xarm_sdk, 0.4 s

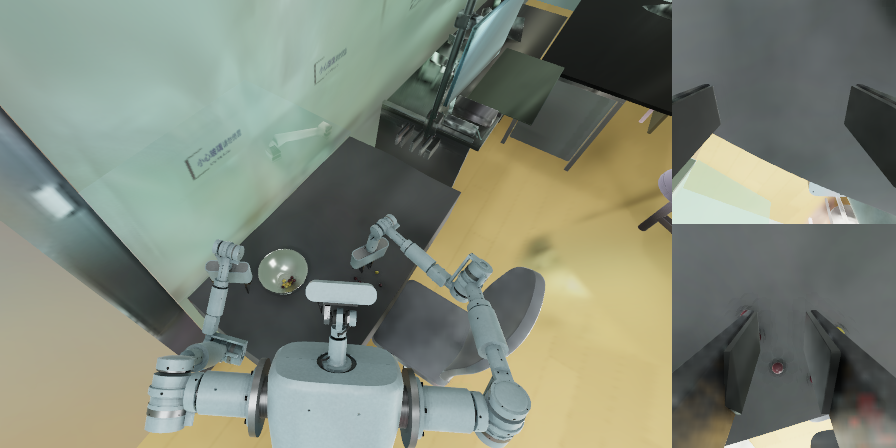R 593 -103 76, 4 5 -100, 55 -84 -2, 30. L 443 415 110, -4 0 -100, 1 -100 0, 88. Camera -125 16 1444, 56 1 -83, 6 -100 3
right.set_servo_cartesian([593.1, -103.1, 76.3, -179.1, -3.6, 33.1])
right.set_gripper_position(291)
left.set_servo_cartesian([442.7, 414.8, 110.3, 179.9, 2.2, 0.7])
left.set_gripper_position(850)

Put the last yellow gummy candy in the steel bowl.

right.set_servo_cartesian([608.7, -163.3, 42.0, -179.7, -0.5, 30.2])
right.set_gripper_position(286)
left.set_servo_cartesian([442.7, 414.7, 110.2, 179.9, 2.2, 0.7])
left.set_gripper_position(839)
